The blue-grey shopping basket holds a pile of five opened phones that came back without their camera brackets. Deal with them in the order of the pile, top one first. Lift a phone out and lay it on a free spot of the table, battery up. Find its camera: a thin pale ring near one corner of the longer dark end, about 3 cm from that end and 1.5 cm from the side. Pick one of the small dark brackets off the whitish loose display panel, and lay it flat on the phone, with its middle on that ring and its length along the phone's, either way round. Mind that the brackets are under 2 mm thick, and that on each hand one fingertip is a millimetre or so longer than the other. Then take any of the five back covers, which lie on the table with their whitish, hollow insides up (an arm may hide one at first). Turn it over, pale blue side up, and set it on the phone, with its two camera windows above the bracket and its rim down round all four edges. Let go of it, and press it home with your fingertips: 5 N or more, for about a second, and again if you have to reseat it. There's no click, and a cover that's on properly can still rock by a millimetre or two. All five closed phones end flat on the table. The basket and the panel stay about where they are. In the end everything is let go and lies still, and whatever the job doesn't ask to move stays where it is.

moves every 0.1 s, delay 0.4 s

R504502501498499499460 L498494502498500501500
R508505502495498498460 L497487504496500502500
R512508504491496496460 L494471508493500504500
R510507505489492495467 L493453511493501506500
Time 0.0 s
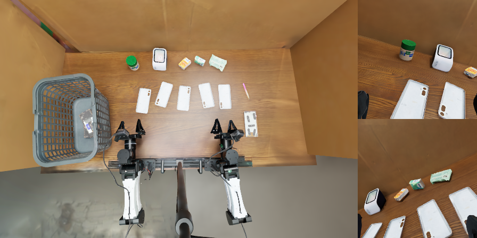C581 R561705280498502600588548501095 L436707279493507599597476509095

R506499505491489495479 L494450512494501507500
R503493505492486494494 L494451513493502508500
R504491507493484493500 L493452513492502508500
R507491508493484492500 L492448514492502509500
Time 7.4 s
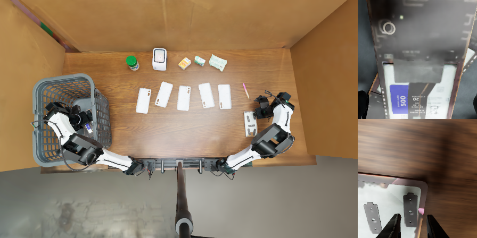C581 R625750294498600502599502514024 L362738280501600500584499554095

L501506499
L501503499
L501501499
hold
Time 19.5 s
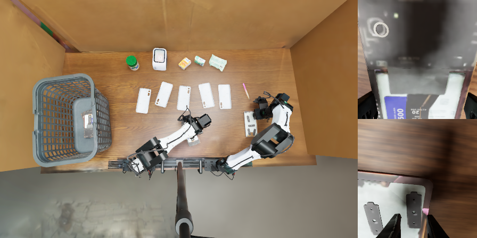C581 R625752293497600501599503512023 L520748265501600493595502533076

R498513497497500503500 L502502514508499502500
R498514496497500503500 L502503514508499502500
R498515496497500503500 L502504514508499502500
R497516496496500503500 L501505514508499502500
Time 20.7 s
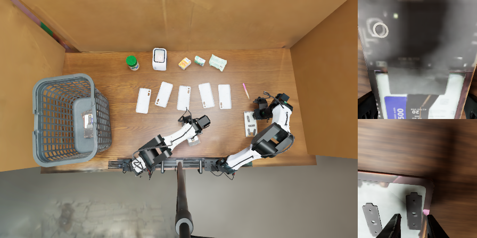C581 R625753292496600500599504512023 L520755265502600493594501533076

R500504499 L499499509505499502500
R500504499 L499499508505499502500
R499504499 L499499508504499502500
R500503499 L499499508504499502500
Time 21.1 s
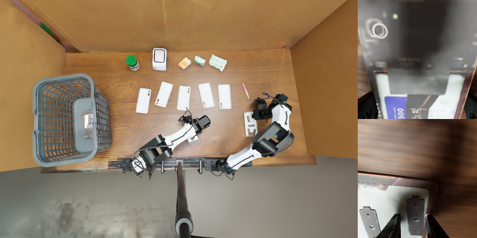C581 R624755292495600498599505512023 L520755266501600495594501533076

R499503499 L499499507503499501500
R499503499 L499499504
R500503499 L500499502
R499503499
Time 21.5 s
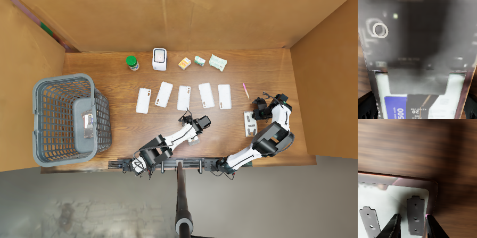C581 R624755292495600498599505512023 L520756266500600497595501533076

R500503499
R499503499
R500503499
R499503499
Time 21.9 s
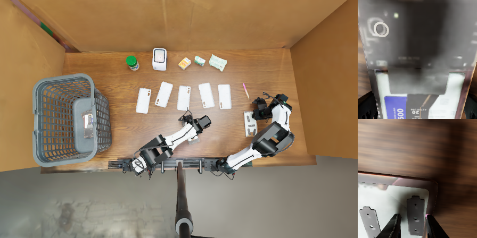C581 R624755292495600498599505512023 L520756268499600499594501533076

R499503499
R499503499
R500503499
R500503499
R499503499499500501495 L501499499500500500516
R499503499499500501495 L501499499500500500516
R499503499499500501492 L501499499499500499510
R498503499499500501492
R497503499499500501493 L500500497
R497503499499500501494 L501500497
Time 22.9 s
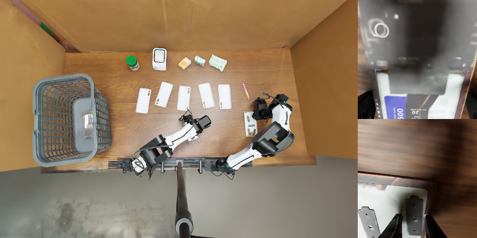C581 R625755292495600499599505512020 L520755268499600500594501533086

R497503499499500501495 L501500497
R497503499499500501495 L501500497
R497503499499500501506 L499494501
R497503499 L498489503
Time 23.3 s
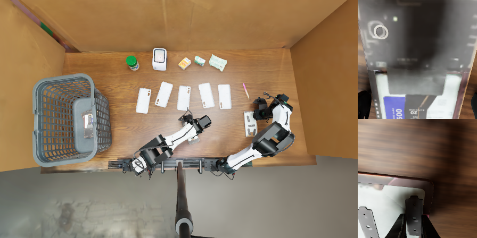C581 R625755292495600499599505512013 L520755268499600500594501534091

R497503499 L499485506
R497503499 L500486507
R497503499 L500485507
R496503499 L500485506
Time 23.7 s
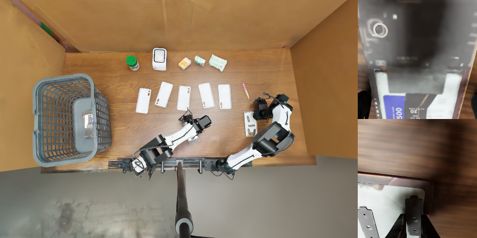C581 R625755292495600499599505512013 L520755268498600499594502534091

R497503499 L501483508
R497503499 L501482508502501498500
R497503499 L501481508502501498500
R497503499 L500482508502501497500
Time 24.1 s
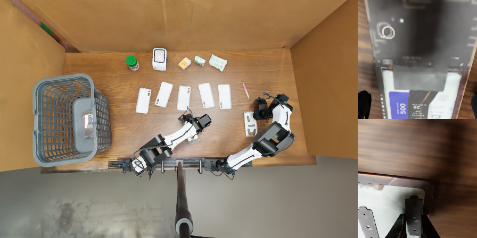C581 R625755292495600499599505512013 L519753269497600498594503534091

R496503499 L501484508502501497500
R497503499 L501486506502501497500
R496503499 L502486505502502497500
R496503499 L502486504502502497500
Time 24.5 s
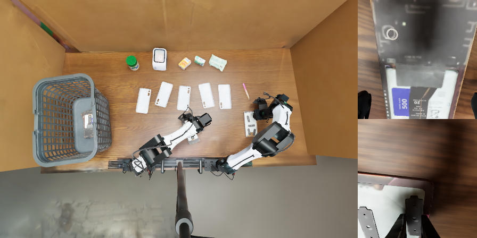C581 R625755292495600499599505512013 L519751269497600498594504534091

R497503499 L502487505502501497500
R497503499 L502488504502501497500
R497503499 L501491503
R497503499 L500496501
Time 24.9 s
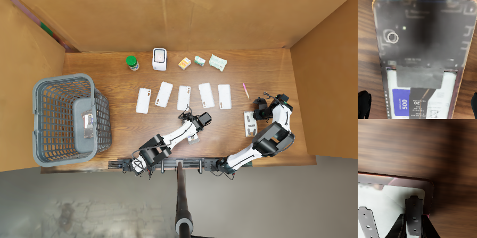C581 R625755292495600499599505512013 L519751270497600498594504534091

R496503499
R497503499
R497503499
R496503499
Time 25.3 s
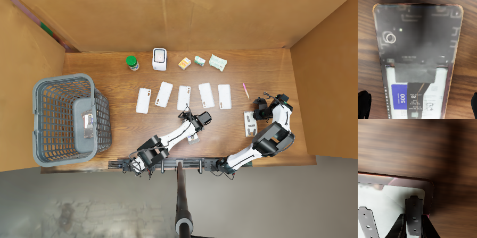C581 R625755292495600499599505512013 L520747271499600500594501533091

R497503499
R498493501501500499500 L493500504
R500483504503500497500 L486499508500502500500
R502477505505500496500 L475498515500504501500
R503471507506500495500 L465499517500507501500
R504465509508500493500 L459502517499508502500
R499459508508500494500 L458504516499510503500
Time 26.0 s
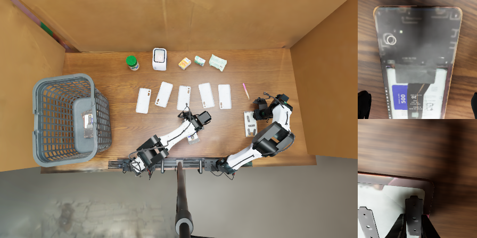C581 R625755292495600499599505512013 L519747272500600500594500533091

R494455506507499494500 L460504516499511502500
R488455504506499495500 L459503516499511502500
R488462502504500496500 L469504510499510502500
R476470501504499497500 L469504510499510502500
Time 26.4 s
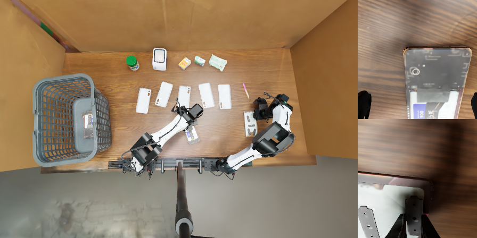C581 R626754292496600500599504512013 L509744280501600500595499530091

R465475500503499497500 L467504511498511502500
R456477498503498497500 L461504515498510502500
R467476502504499496500 L469504511499509502500
R470477501505500496500 L471503509498510502500
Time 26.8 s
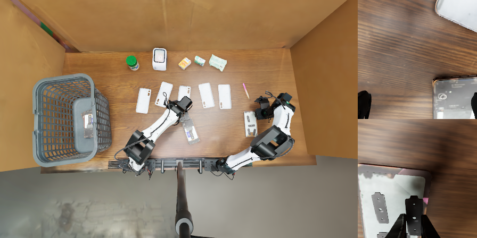C581 R624747292498600502599502513013 L498743287501600501597499524091

R468479500505501496500 L468502511498510502500
R460479499504500496500 L463501516499510501500
R469479502505500496500 L472501514500509501500
R470480501505501496500 L475499515500510500500
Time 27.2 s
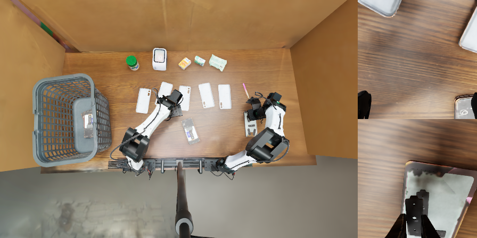C581 R611746290496600500599504516013 L488743294501600501598499518091

R468481499505501496500 L473498518500510500500
R461482498505500497500 L467499523500510500500
R470481501505500497500 L474502518499509501500
R470482500505501497500 L475506516498510501500
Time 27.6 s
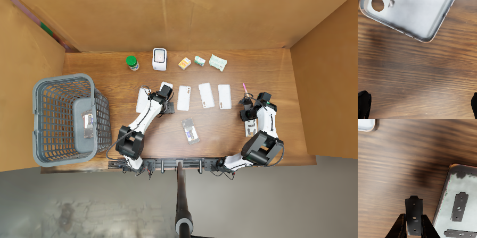C581 R600746289496600499598504518013 L477743299500600499599500511091

R467483499505501497500 L473510517497510502500
R460484497505500497500 L466511520496510502500
R470483500506501497500 L473511515497508501500
R470484499505502497500 L474511515497509501500
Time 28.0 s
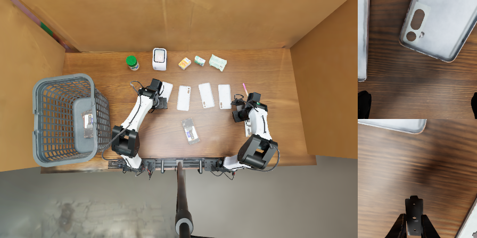C581 R589745288496600498598504521013 L467738306501600502600499505091

R466485498505502498500 L472511517497510501500
R459485497505501498500 L467511522497510501500
R470485499506502498500 L475513515496508501500
R470484499506502498500 L484519510497508501500
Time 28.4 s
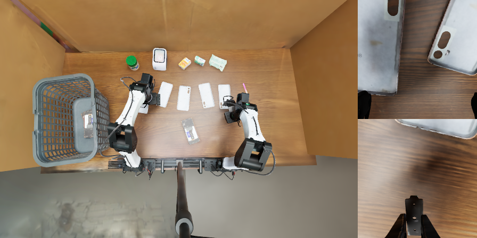C581 R577745286496600497597504523013 L457738312501600502600499499091

R466485498505502499500 L489526507497507501500
R458485496505501499500 L489531506496506501500
R471486497505502499500 L490527506497504501500
R471486496505503500500 L495520503497502500500
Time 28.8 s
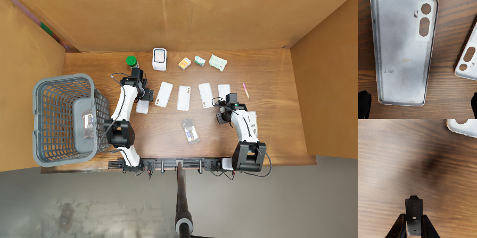C581 R566745285497600496597504525013 L447737319501600502600500493091

R466486496505502500500 L499514503
R457486494505501500500 L500514503
R469485497505502500500 L500514502
R469485498505503501500 L500515501
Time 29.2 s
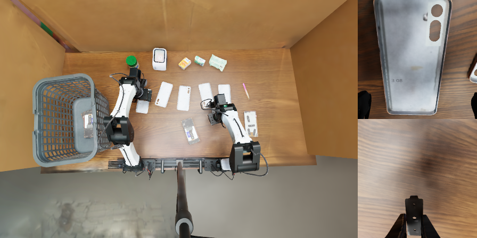C581 R555745284498600495596503527013 L444741320501600500599499488091

R464486499505502501500 L500513500
R455486498504501501500 L500507500
R466485502504502502500 L500503500
R466485503505502502500
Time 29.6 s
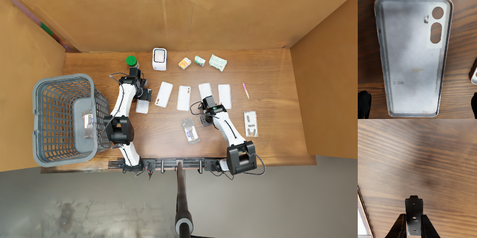C581 R544745282499600495596503529013 L444742320501600500599499487091

R461485502505502502500
R452485501504500502500
R465485502504501502500
R467488502504502503500
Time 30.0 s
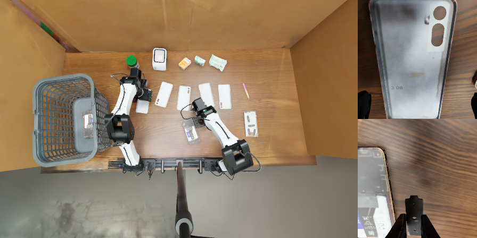C581 R533745280499600495595503531013 L444744321501600499599499487091

R467490501504502503500
R466491500503501503500
R472494501503501503500
R478496504504502504500
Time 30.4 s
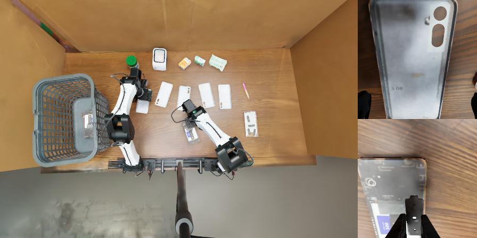C581 R522745279499600495594502533013 L444745321501600499599499487091

R481498505505502504500
R485497505505501504500
R489497502504501503500
R492497501503501502500
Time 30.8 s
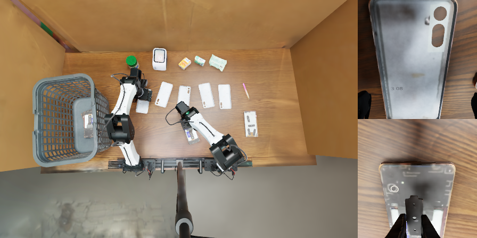C581 R515748277500600493594502533013 L444745321501600498599499487091

R494499499
R495501498
R495501497
R496498496
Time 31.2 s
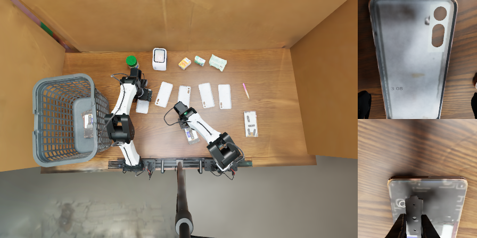C581 R512750279498600495595503532013 L444745321501600498599499487091

R496495497
R495493498
R495492498
R495492498
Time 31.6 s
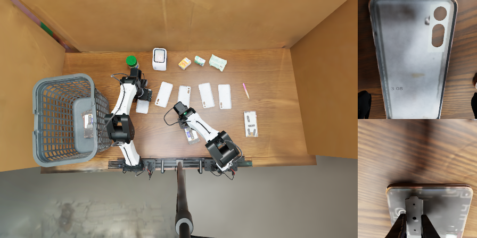C581 R512753279498600496595503532013 L444745321501600498599499487091

R495492498
R496492499
R497492501503500502500
R498492502503500502500
R498492502
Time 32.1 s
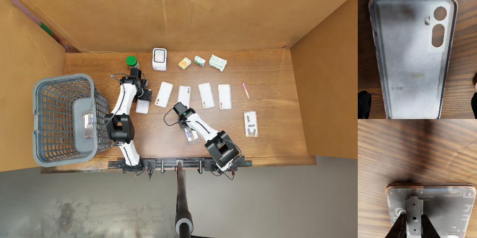C581 R512753278498600495595503532013 L444745321501600498599499487091

R499495502
R500498501
hold
hold
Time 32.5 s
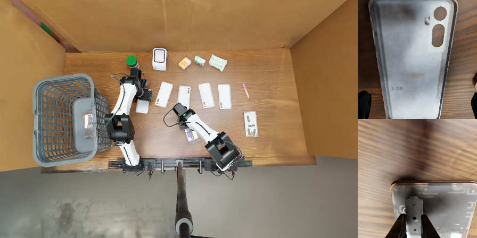C581 R511752278497600497595504532013 L444745321501600498599499487091

R497500500 L499503496
R494501499 L497507494
R494501499 L498505493
R496501501 L497501494
R498501502 L498499496
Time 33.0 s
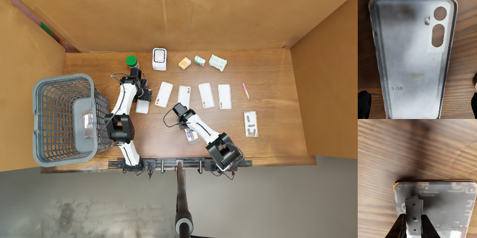C581 R511752278497600497595504532013 L444745321501600499599499487091

R498501503 L497499496
R498501503 L497497496
R498501503 L497495496
R498501502 L497494496503501501500
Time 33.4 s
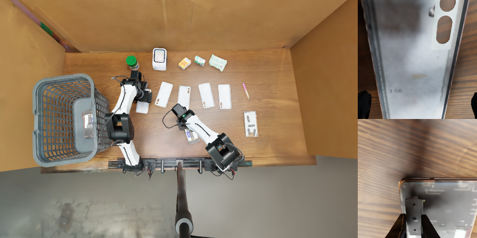C581 R510752277497600497595504532013 L443749318501600497599499488091

R498501502 L498490499504501501500
R498501502 L498486502504501501500
R499501502 L498483505505501501500
R499501502 L498483505505501501500
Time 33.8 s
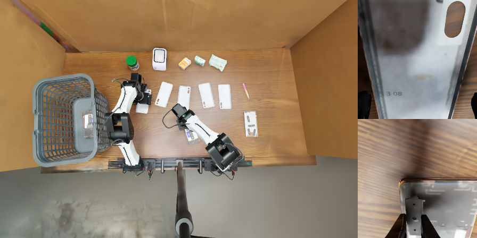C581 R510752277497600497595504532013 L442753316501600495599499488091

R499501502 L498483505505501501500
R499501501 L498483505505501501500
L498485505504501501500
L499491503
L499497501
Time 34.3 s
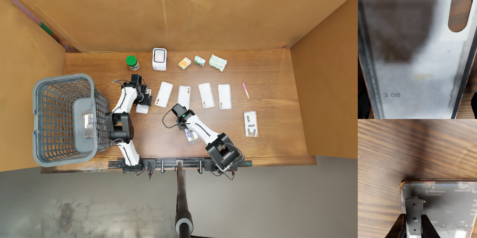C581 R509752278496600498595504532013 L442754315501600494599499488091

hold
hold
R500502500 L499503500
R500504500 L499506501
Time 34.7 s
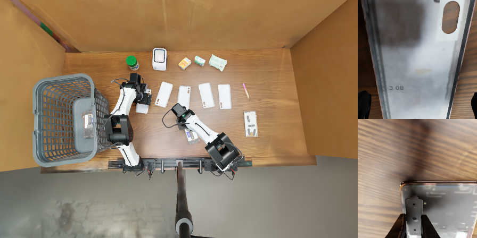C581 R509752278497600498595504532013 L442750316501600498599499487091

R500505500499500499500 L499509500
R501505499 L499512499
R501503499 L499513497
R501502499 L499515495
R501502499 L499517495
R501503499 L499517495
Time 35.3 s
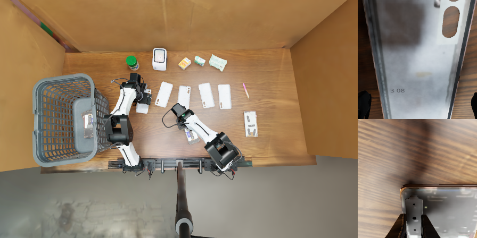C581 R509753278497600497595504532013 L442750317501600500599499486091

R501504499 L500515495497500500500
R502505499 L500514494497500500500
R502504498 L500514494496500500500
R503503497 L500513494496500500500
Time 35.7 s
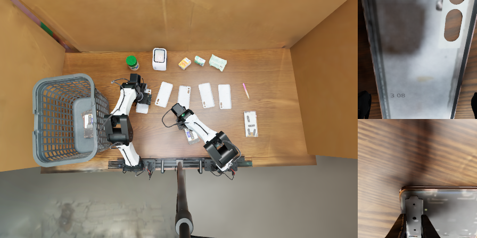C581 R509754278497600497595504532013 L442751317500600501599500486091

R503502497 L500512495497500500500
R503502497 L500512495497500500500
R503502497 L500511495497500500500
R503502497 L500508497
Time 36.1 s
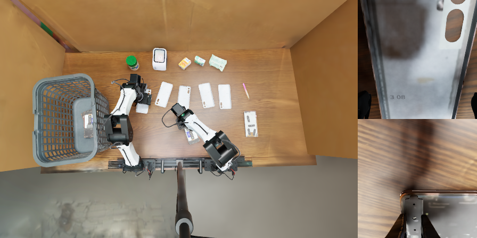C581 R509754279497600497595504532013 L441752317500600501599500486091

R503502497 L500504499
R503502497
R503502497
R503502497
R502501498
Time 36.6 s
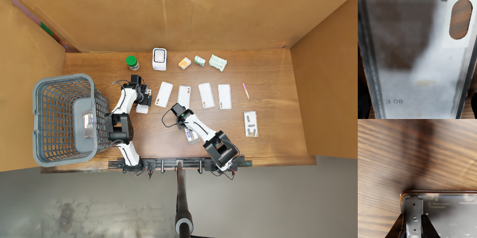C581 R509754279497600497595504532013 L441755316500600498599499486091

R502501498
R502502498
R502501498
R502502498
R502501498
R502501498
R502501498
R502501498
R502501498
R502501498499500499514 L500500500500500500495
R501501498499500499508 L500500500500500500495
R500501498 L500500500500500500492
R499501499 L500500500500500500492
L500500500500500500492
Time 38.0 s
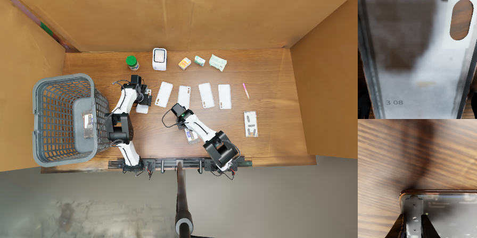C581 R509754279497600498595504532016 L441755316500600498599499486090

L500500500500500500492
L500500500500500500495
L500500500500500500495
R497495502501499501500 L500500500500500500506
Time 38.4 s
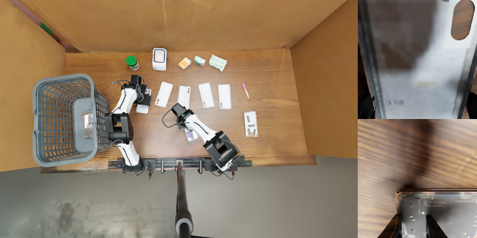C581 R509754279497600498595503532022 L441755316500600498599499486081

R496490503503499502500
R495486504504500503500
R495486504504500503500
R495483505504500504500
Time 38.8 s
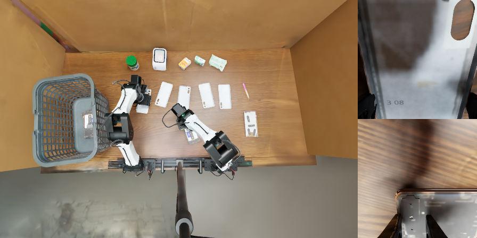C581 R509754279497600498595503532022 L441755316500600498599499486081

R494481506505499504500
R493478507506499505500
R492475508507500506500
R491473509508500506500
R492475508507500506500
R493479507506499505500
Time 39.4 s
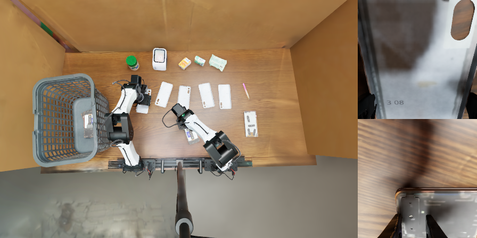C581 R510754278498600497595503532022 L441755316500600498599499486081

R494481507505499504500
R495482506505500504500
R494482507505500504500
R494482507505500504500
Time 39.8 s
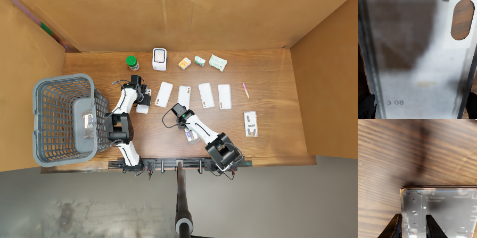C581 R509752279496600500595504532022 L441755316500600498599499486081

R495485506504500504500
R496490505503500503500
R497494503
R498497502
R498498502
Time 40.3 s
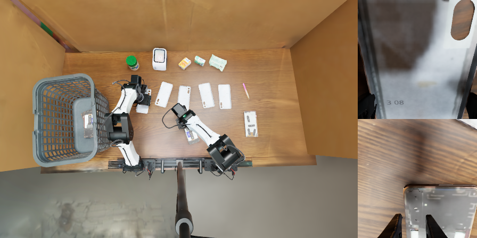C581 R508749280494600502595505532022 L441755316500600498599499486081

R498498502
R498498502
R498498502
R499498502
R499498502
R499498502
R499498502
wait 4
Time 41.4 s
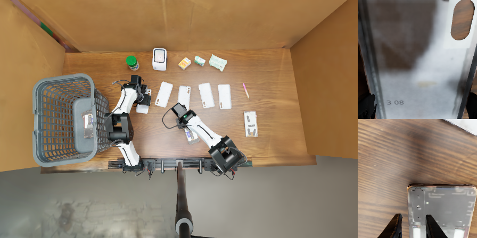C581 R508747280492600504594506532022 L441755316500600498599499486081

R500488500501500503540 L500491503503500500500
R500476499501500506540 L500482506505500500500
R499474499503500513540 L500473505505500499500
R499479500503500518534 L500464505505500499500
R503488496502500520523 L506451503507499493500
